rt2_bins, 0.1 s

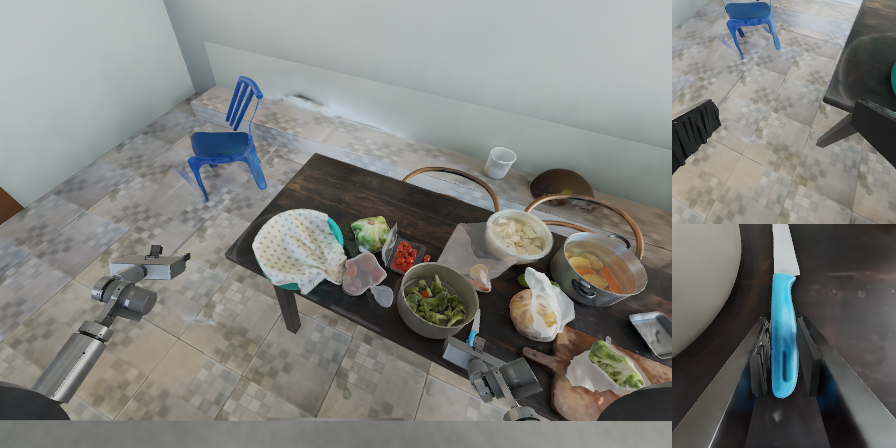R 400 -420 21, 56 -31 -77, -48 -88 1, 18. L 636 527 165, 75 -1 -67, -3 -100 -2, 96. Base. Camera 65 -1 1028, 63 0 -77, 0 -100 0

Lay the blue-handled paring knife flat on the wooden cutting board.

0 126 127 134 128 128 127 255 128 128 128 128 128 128 0 128 128 128
